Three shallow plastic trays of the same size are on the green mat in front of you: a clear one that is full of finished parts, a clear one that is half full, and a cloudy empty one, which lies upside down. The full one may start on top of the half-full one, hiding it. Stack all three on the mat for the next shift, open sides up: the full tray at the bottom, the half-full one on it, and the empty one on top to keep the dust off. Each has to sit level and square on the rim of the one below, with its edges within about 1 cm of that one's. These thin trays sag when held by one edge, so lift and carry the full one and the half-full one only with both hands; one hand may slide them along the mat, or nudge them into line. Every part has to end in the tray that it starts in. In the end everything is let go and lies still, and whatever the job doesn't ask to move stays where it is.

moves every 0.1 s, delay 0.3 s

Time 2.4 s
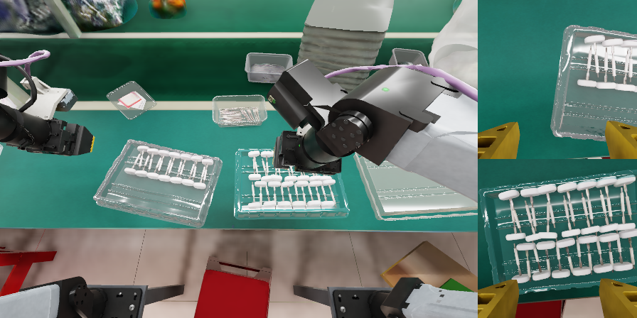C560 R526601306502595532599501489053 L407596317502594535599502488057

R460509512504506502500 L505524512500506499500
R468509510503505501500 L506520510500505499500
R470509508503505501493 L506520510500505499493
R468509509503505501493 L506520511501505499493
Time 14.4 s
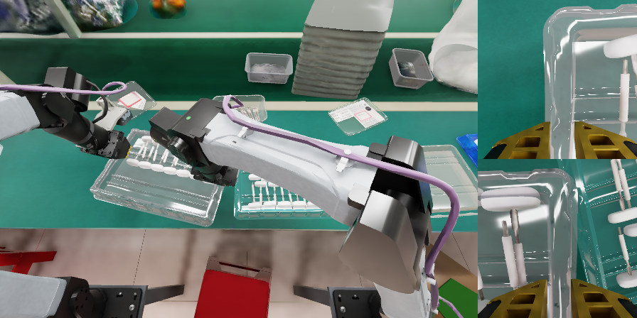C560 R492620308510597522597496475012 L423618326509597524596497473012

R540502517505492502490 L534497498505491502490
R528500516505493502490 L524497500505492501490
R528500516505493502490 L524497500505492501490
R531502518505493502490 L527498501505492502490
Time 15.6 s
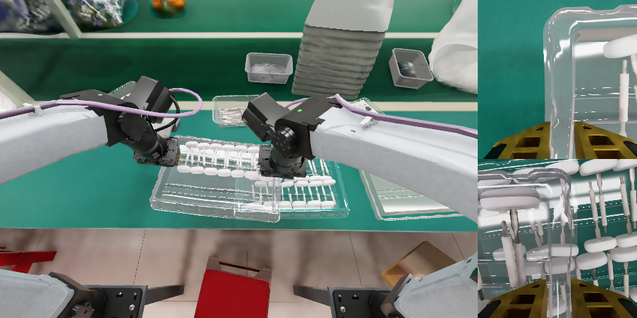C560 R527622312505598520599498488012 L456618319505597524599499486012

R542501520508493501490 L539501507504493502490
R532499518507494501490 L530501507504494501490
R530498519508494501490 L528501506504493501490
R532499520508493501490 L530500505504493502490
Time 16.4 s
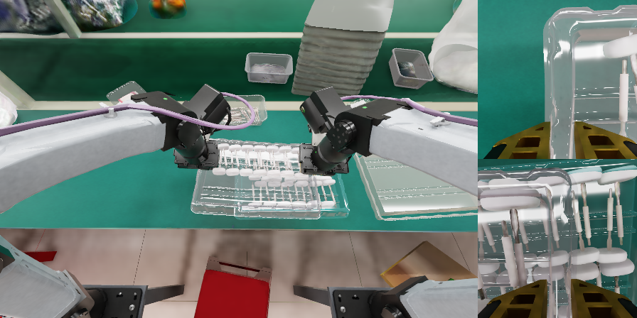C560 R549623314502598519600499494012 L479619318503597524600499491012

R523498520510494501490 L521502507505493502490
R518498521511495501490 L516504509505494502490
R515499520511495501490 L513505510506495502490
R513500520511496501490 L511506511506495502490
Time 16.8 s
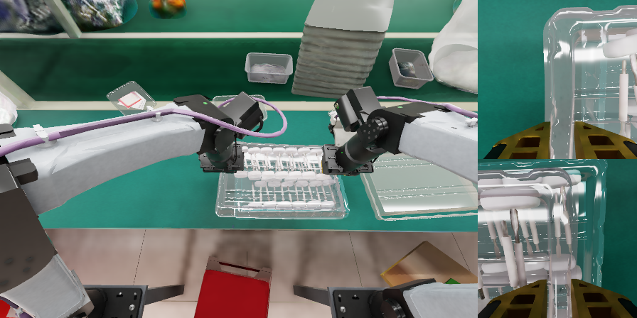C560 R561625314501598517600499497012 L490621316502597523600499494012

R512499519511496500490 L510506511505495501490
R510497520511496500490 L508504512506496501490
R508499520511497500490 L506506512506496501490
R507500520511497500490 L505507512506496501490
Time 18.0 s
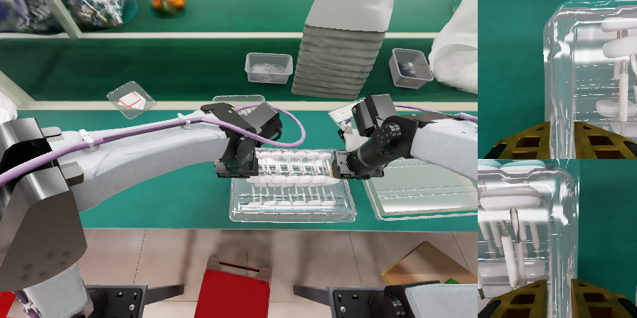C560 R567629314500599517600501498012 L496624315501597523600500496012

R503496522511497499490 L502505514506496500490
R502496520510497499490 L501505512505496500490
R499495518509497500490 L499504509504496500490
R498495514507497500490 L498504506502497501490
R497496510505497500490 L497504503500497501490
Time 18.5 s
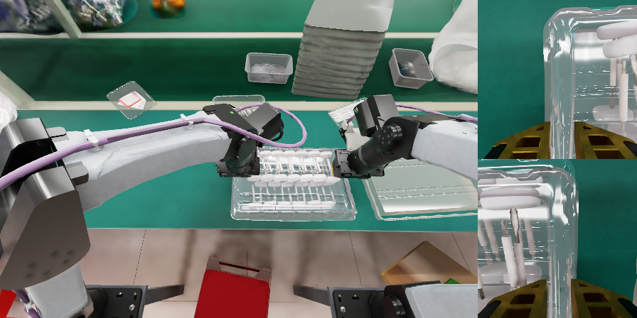C560 R568630316500598520600500499012 L497625317501596526600500496012

R497497507503498500490 L497505500499497501490
R497497505503498500490 L496504499498498501490
R496497504 L496503498
R497498503 L496503498
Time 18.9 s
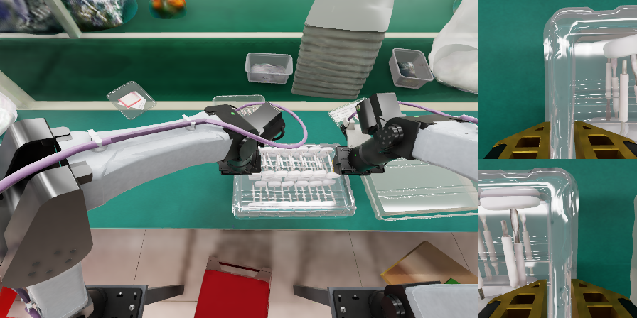C560 R569629318500597524600500499012 L498625318501595530600500497012

R498498502 L496503498
R498498502 L496502498
R498498501 L496502498
R498498501 L496502498
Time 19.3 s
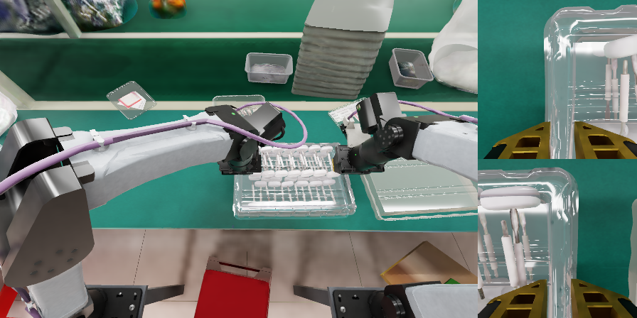C560 R569629319501597526600499500012 L498625319501595530600500498012

R498498501 L497502499
R499498500 L497502498
R499498500 L497502498
R499498500 L497502498
L497502498
L497502498
L497502498
R499500500 L498503498
R499502500 L498504498
R499502500500500501519 L498504498499500501520
R499502500500500501519 L498504498499500500520
R499501500500500501516 L499503498499501501516
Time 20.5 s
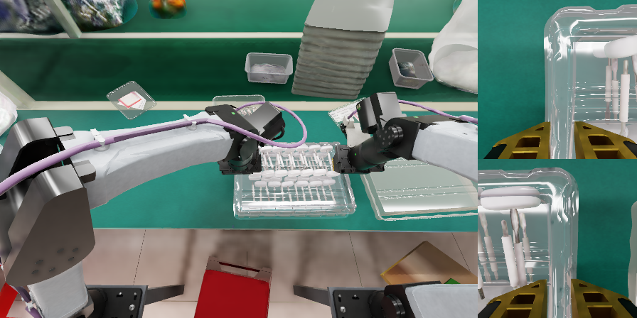C560 R569629319501597526600499500012 L498625319501596530600500498012

R499503499 L506500493500506501500
R500504499 L508500491500508501500
R500504499 L507500492500507501500
R500503499 L506500493500507501500
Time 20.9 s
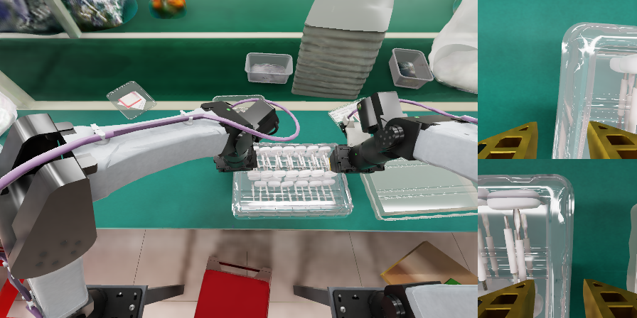C560 R568628320500596527600499502030 L495626321499596528600499505031

R500503499 L505500493500506501500
R501503499 L504500495500504501500
R501503499 L502499498
R501502499 L500498501
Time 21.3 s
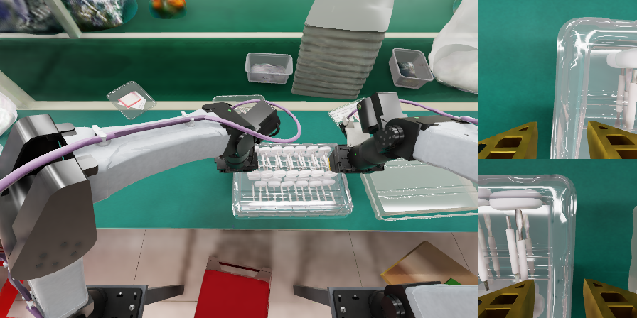C560 R568628320500596527600500502030 L496626319499596528600500501031

R501502499 L500498501
R500502499 L500498501
R500502499 L500498501
R500502499 L500498501
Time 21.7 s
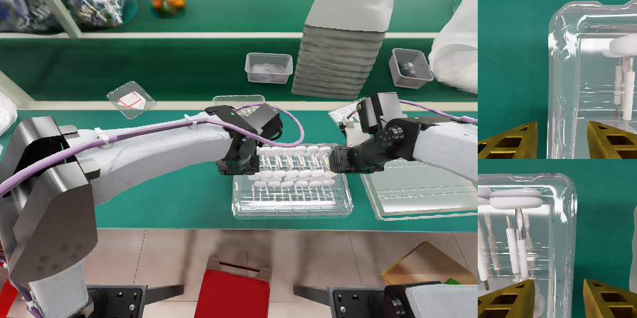C560 R568629319500596527600500502030 L497626319499596528600501499031

hold
L500498501
hold
hold
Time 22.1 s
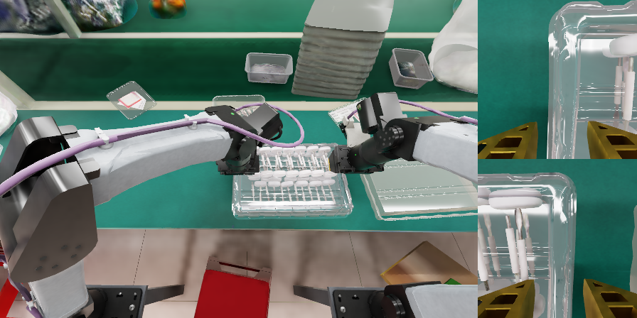C560 R568629319500596527600500501030 L497626319499596528600501499031

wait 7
R500494500 L500493501502500498500
R500488500 L501486501503500497500
R500474500 L501473501505500495500
R500459501 L501459501506500493500
R506454505500500500500 L498453501506500493500
R513456506 L494454501505500495500
R525470506498499499514 L489462501504500498500
R535483507496498499514 L486467503503501500500
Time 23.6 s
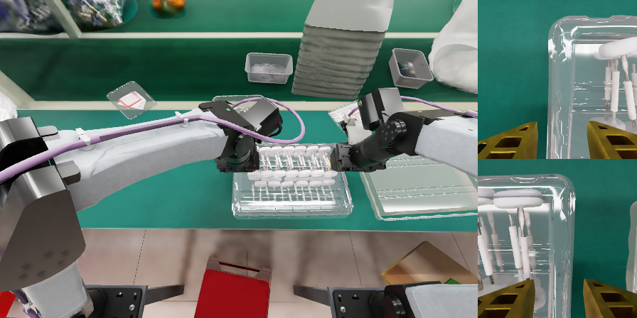C560 R568623321500597526600500501030 L497619319503595532600497499031

R534492508496497499507 L485470505504501500500
R534500510495495499512 L484468507505501499506
R534503511495493500512 L484467507505502499506
R537501515496493500506 L483468506505502499500
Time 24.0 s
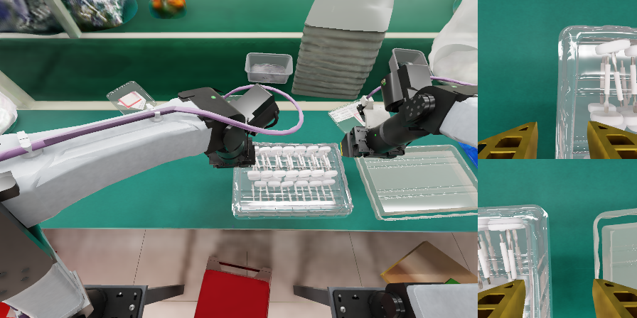C560 R578618325501597526600500497044 L493612318502594533600498500031

R538500517497493500512 L481470505504502500500
R537500517497493500512 L480472505504502501500
R536501516496493500506 L480472505504503501500
R537502515495493500512 L481473505505503501506
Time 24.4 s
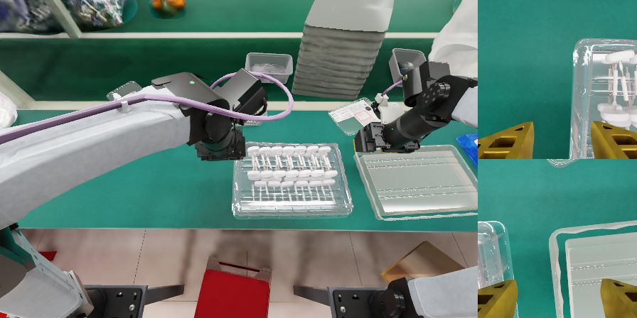C560 R590621330501598522600500498061 L487604319502593536600498500037

R538502515495493500512 L482473504505503501506
R537502513495493501506 L483474504505503501500
R524500506496494501500 L488480503504502500500
R520500504496494501511 L491484503503502500500
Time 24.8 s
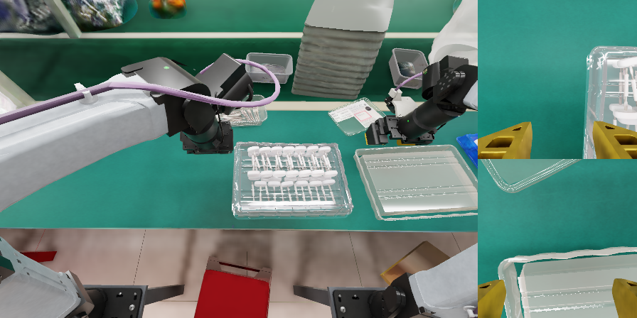C560 R603624337501598519600499500078 L481599320500593538600500500042

R516499503495494502511 L494486502503502499500
R518499507496495502505 L496487503503502499500
R519500504496496502500 L496486503503502499500
R515500499495496502500 L497487503503502499500
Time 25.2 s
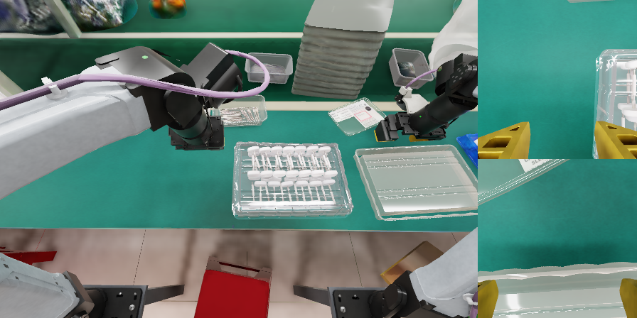C560 R611626341501598517600498502089 L477596320499592538600502499042

R510499498496496502500 L497487503503501499500
R507498498496496502500 L499487503503501498500
R506498498497497502500 L499487504504501498500
R507498499497497502500 L500486504504501497500
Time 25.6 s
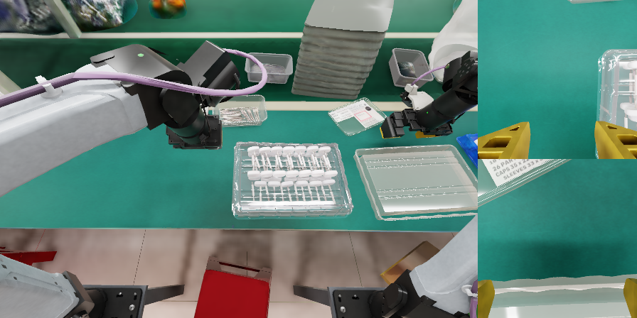C560 R618627344501599516600498503089 L477595320498592538600502498042

R507498499497497502500 L500486504504501497500
R508499499497497502500 L500489503503501498500
R505498497497497502500 L501493503
R502498495497498502500 L503496502
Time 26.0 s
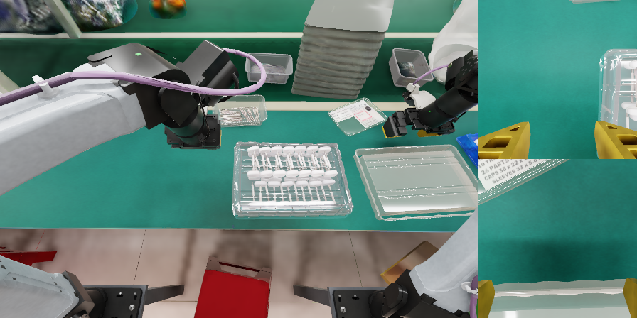C560 R620627345501599515600499504089 L476594320499592539600502498042

R500497495497498502500 L502498502
R499496495497498502500 L502500501
R499496496497498502500
R499497496498498501500
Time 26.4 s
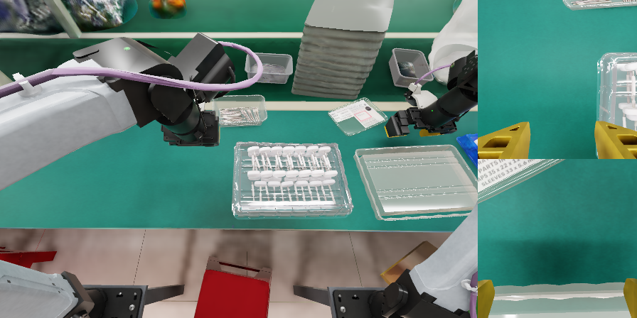C560 R621628346501599515600499504089 L476592320500591541600501498042

R499498496498498501500
R499500496
R500499497
hold
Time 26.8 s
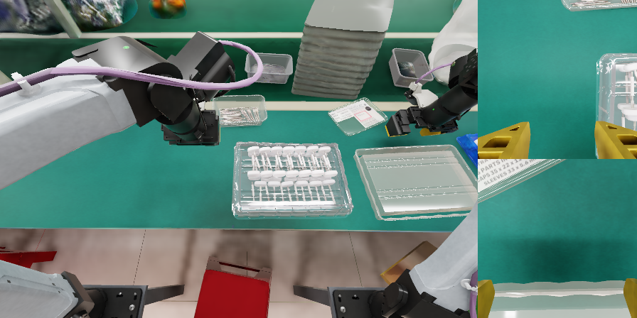C560 R621627345500599513600499505089 L476592320500591541600501498042

hold
hold
hold
R500507501
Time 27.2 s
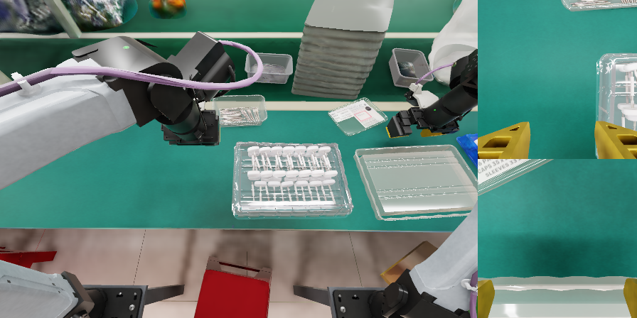C560 R621627344499599512600500506089 L476592320500591541600501498042

R500514501
R500527500
R500539499
R501537496
R503528496
R505513490504500499500
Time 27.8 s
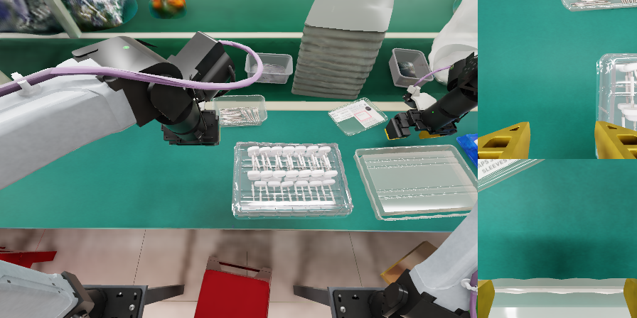C560 R620631343498599510600501506089 L476592320500591541600501498042

R505504483505500498500
R505498469503501499500
R505496457
R505496462
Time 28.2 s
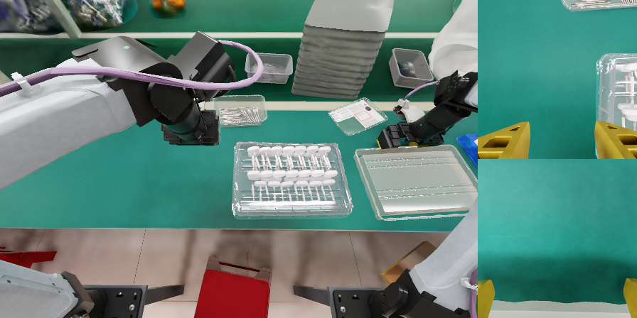C560 R620639342498599513600501508089 L476592320500591541600501498042

R503495467
R502495471
R502495472
R502495474
